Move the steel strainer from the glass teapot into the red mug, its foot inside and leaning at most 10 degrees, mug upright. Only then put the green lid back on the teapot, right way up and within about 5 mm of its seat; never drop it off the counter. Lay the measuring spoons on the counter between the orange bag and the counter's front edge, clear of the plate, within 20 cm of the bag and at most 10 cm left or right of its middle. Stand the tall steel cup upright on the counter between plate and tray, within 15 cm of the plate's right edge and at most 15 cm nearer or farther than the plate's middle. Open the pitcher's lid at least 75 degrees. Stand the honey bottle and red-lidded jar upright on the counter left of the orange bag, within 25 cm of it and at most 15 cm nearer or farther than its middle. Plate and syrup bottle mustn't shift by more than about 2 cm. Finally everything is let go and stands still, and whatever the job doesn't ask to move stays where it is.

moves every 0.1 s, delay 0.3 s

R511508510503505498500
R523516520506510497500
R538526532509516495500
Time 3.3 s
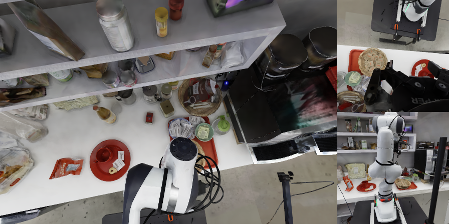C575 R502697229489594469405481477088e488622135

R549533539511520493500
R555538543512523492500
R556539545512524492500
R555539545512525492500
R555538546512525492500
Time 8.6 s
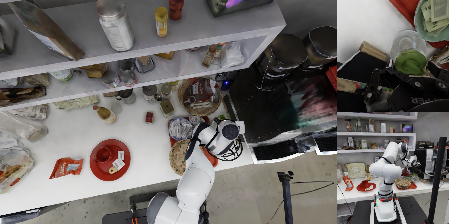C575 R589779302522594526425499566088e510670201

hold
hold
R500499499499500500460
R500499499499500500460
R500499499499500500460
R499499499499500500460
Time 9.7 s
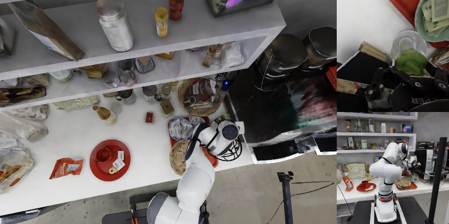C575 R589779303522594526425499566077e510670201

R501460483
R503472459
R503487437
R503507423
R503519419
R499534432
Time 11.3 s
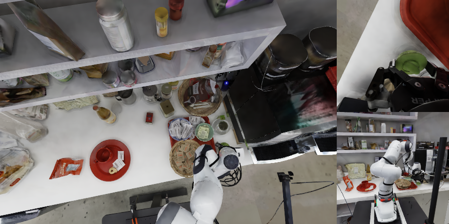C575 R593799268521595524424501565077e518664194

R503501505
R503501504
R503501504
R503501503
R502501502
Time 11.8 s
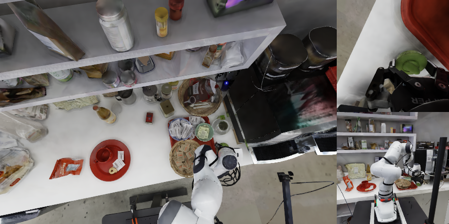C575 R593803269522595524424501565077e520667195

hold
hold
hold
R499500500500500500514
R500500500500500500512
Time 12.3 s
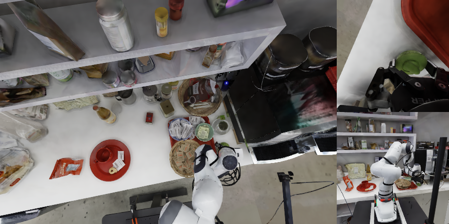C575 R594803270522594526425500566077e520668195

R500500500500500500512
R500500499500500500506
R500483499
R499466499
R496445499499507502500
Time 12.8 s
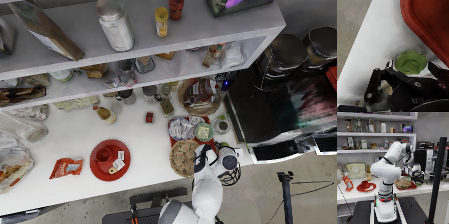C575 R594803270522594526425500566089e520667195

R492429497497513504500
R483420494495522507500
R475417493494529509500
R472425494493534510500
R475435495492537510500
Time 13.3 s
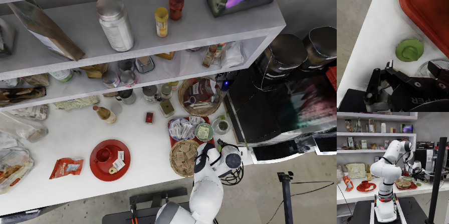C575 R596791272523594525429499570088e516662194

R482451502493538509500
R491463510493539508500
R498479519493539508500
R503490527493540507500
R508500534493540506500
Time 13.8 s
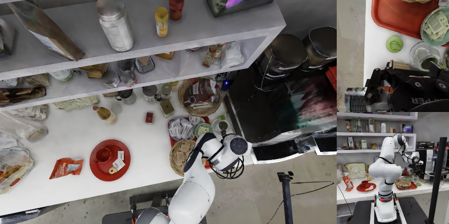C575 R587766277517598513461495592088e502653193

R509507540494539506500
R512511542495535505500
R514512542496530505500
R515512537496524504500
R514511534497519503500
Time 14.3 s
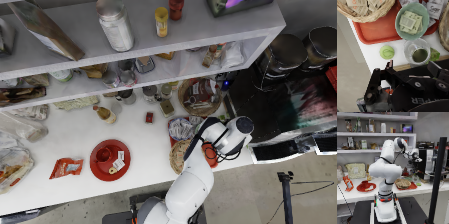C575 R584761289508600504506496600088e504663199

R512507523497513501500
R509503515498509500500
R505498507498506499500
R502495502498505499500
R500494499498505499500
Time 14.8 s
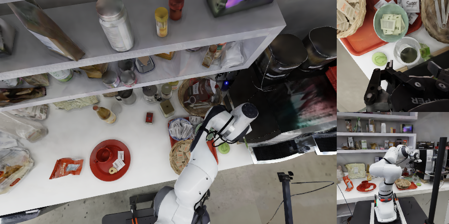C575 R588766301502600500528499596088e514683205

R500493497498505500500
R501494497498504499500
R503497496498503499500
R503500497
R503501497
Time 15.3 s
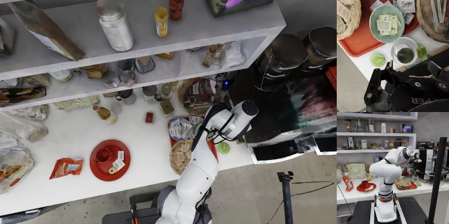C575 R588766303502600500531499595088e517689205

R503501498
R502500498
R501499498
R501499499
hold
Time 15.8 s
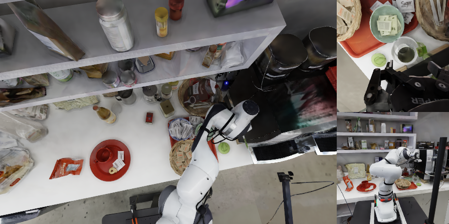C575 R588765302502600499533500594088e518690204

hold
hold
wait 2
R499507500500500500460
R499513500500500500460
R499519500500500500460
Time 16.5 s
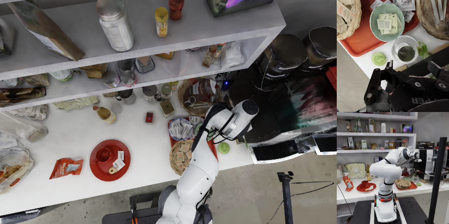C575 R589765302503600499533500595088e518690204

R499523501500500500460
R500525502501500500460
R501525504502500499460
R501524505503500499460
R500523505503500500460
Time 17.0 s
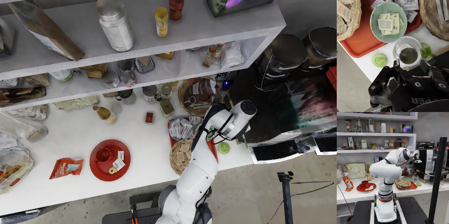C575 R588770301503600497532502595054e518692205

R499523504503501501469
R499523504503501501478
R499523505503501501487
R498523505503501501500
R498517506504500502500
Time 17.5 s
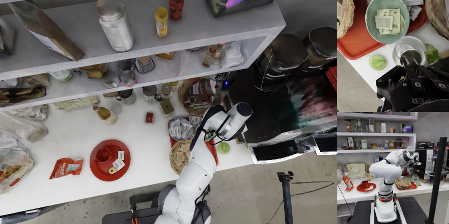C575 R588778301504600496532502595009e518696205

R499510507504500502500
R499505508504500502500
R499501508504500502500
R499501508504501502500
R500501507504501502500
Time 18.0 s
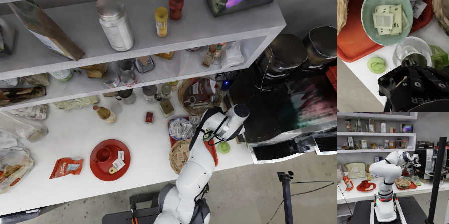C575 R588784300505600495532503595000e518698206

R500502506504501502500
R501502504503501501500
R500501503
R499501501
R498501501
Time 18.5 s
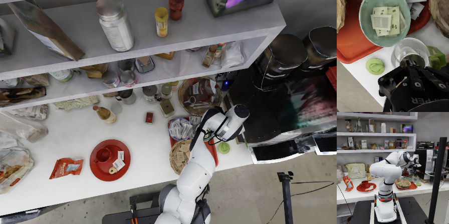C575 R588784301504600497533501595000e518699205

hold
hold
hold
hold
R499500499500499500540
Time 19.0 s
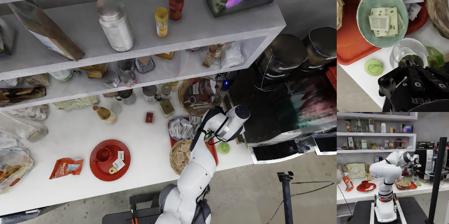C575 R588784302503600499533500594000e519699205

R499500499500499500540
R499499499499499500540
R499498498499499500534
R499498498499499500525
R500498498499499500519
R500483498499499500519
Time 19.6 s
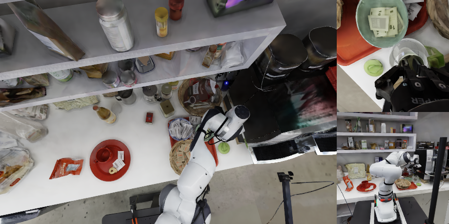C575 R588785302503600499533500594023e518699205

R500469498499499500519
R500454498499500500519
R500444496499500500519
R499433495498500501519
R499427493498500501519
R490427490497498500519e487454496
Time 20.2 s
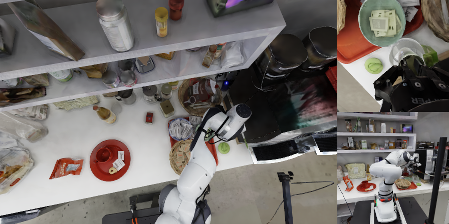C575 R588778304504600500533498595026e518696205

R482430487497497499519
R465449482497494499519
R449467476496492499519
R433485471496490500519
R422496466497489500519
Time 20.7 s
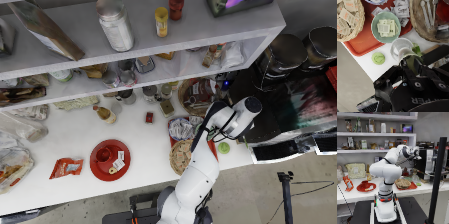C575 R586753304503600502531497595026e515683204

R416501461497488500519
R414501457497487500519
R414500456498486501519
R416498457499486501519
R418496459500486501519
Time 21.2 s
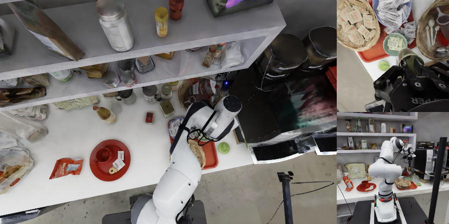C575 R561748301504600500519499598026e496661200

R419495461500486500519
R420495463500486500519
R420495465501486499519
R421494467501487499519
R421494469501488499519
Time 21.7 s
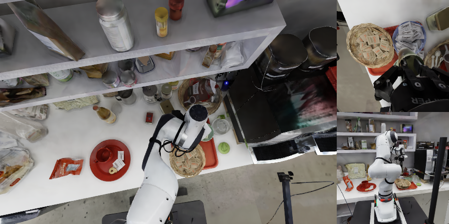C575 R528749291502600499502501600026e481644188

R421494471502488499519
R422493473502488499519
R422493474502488499519
R423493475502489499519
R424493476502489499519
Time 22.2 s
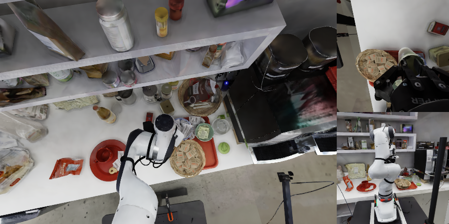C575 R496750281502600498483502599026e474634175

R425494477502489499519
R425494478502489499519
R425494479502489499519
R425496481503489499519
R426498482503489499519
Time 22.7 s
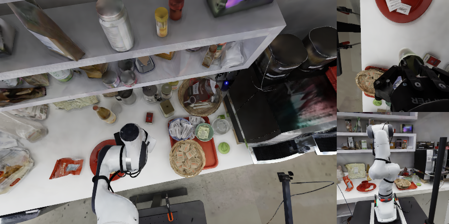C575 R464750272501600498467502594026e471630167

R426503484503490498519
R427507485503490498519
R428513488503491498519
R428519491502491498519
R435522496502493497519
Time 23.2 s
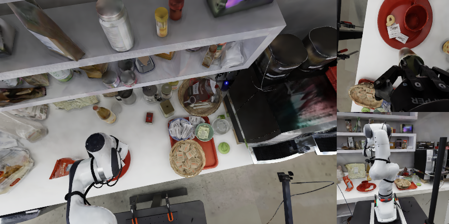C575 R433751263499600499452501588026e466630163

R440522501502494497519
R460516507502497498519
R478509512502499498519
R491503514502501499519
R497498514502502499519
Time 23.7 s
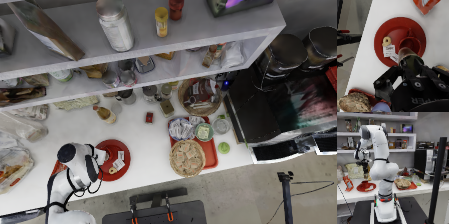C575 R408757254500600499441501581026e458632164

R498497513502502500519
R498497512502502499519
R499499510502502499519
R499501507501501499519
R500502504501500499519
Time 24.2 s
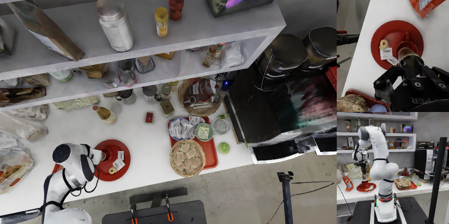C575 R404759256501600500440500580026e455634166

R501502502500500499519
R500500500500500499519
R500499499500500500519
R500499499500500500519
R500499498500499500519
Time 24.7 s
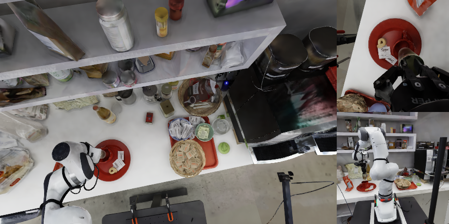C575 R404759258501600501441500581026e454635167

R500499498500500500519
R500499498500500500519
R500499498500500500519
R501499499500500500519
R501499499500500500519
R501499499500500501519
R501499499500500501519
R500499498500500501519
R500499498500500500519
R499499498500500500519
R500499498500500500519
R500499498500500500519
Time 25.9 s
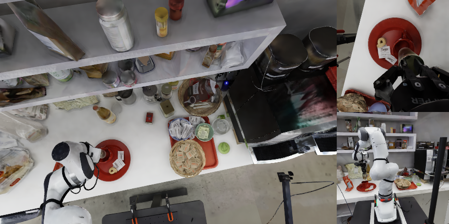C575 R404759258502600501441500581027e454635167

R500499499500500500519
R501499499500500500519
R501500498500500500519
R501500498499500500519
R501500499500500500519
R500500499500500500519
R500500500500500500519
R500500500500500500519
R500500500500500500519
R499512499500500500519
R499524498500500500519
R498534497500500500519
R496543498500500500519
R495547501500500501519
R495548503500500501519
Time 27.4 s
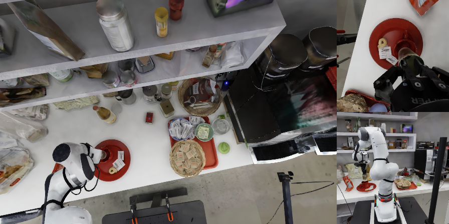C575 R405761257502600501441500581027e454635167

R495545504499501501519
R496542505499501501519
R496534506499500502519
R495528507500500502519
R495519508500500502519
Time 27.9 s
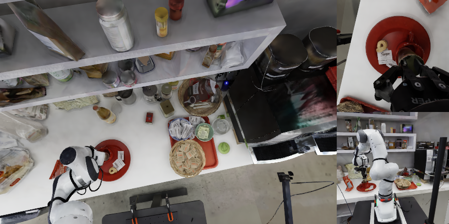C575 R405775255503600501441501581027e450639171

R495512508500500502519
R495508507499500502519
R495506507499500502519
R495506507499500502519
R495506507499499502519
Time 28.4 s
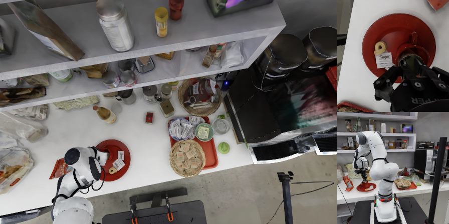C575 R405781255503600502442501581027e447642174

R495506507499499502519
R497506505500499501519
R498505503500499500519
R499502501500499500519
R499500500500500500519
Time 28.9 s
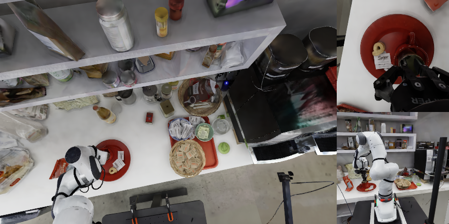C575 R404782256502600501442500581027e447643175

R500500499500500500519
R501500499500500500519
R501500499500500500519
R501500499500500500488
R501500499500500500488
R501500499500500500488
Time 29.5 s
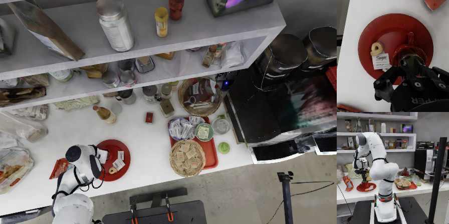C575 R403783257501600501441500581027e446644176

hold
R501500499500500500490
hold
hold
R500500500
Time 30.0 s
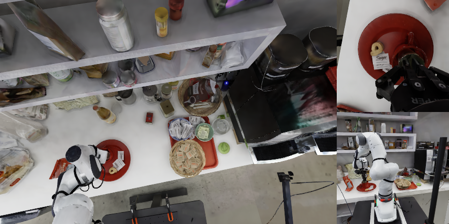C575 R403783257501600501441500581015e446644176

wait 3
R500483500
R501466500
R511448500
R523434499
R547434498
R567439495500499497500
R584456492500498496500
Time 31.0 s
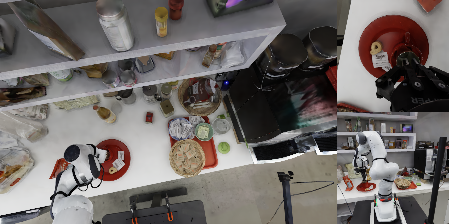C575 R403777258500600502441498581015e449641174

R592471490501497495500
R593484488502496494500
R591491488502495494500
R588494490504495494500
R587495492504495495500
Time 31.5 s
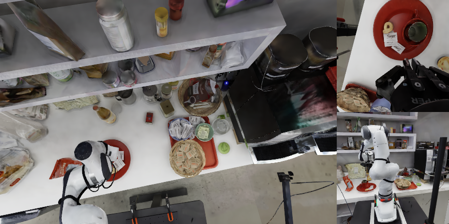C575 R427760260501600503441498581015e462632166

R586495493505495495500
R586494494505495495500
R585494494505495495500
R584494494504495495500
R584494495504495496500
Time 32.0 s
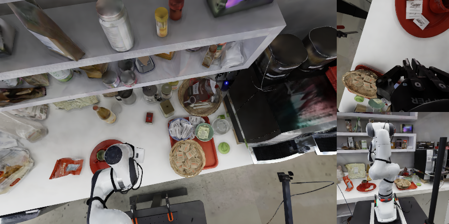C575 R460760260508599507437499578015e473628161

R584495496504495495500
R584495497505494495500
R583496497504494495500
R582496497504494495500
R582497498504495495500
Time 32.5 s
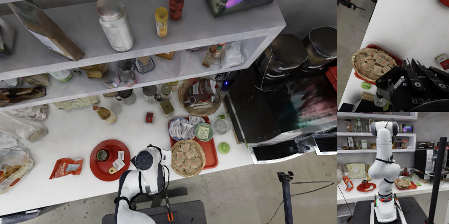C575 R493760260512598512434499575015e481626159

R583498500504495495500
R583501501504495495500
R584503503503495494500
R585504506503495494500
R585509509502496494500
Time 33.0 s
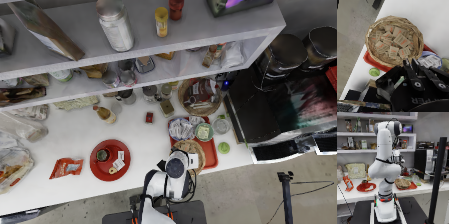C575 R525759258516597519429498571015e487627159

R584514512502496494500
R581525515501496495500
R579534518501497496500
R574546521500498497500
R570554523
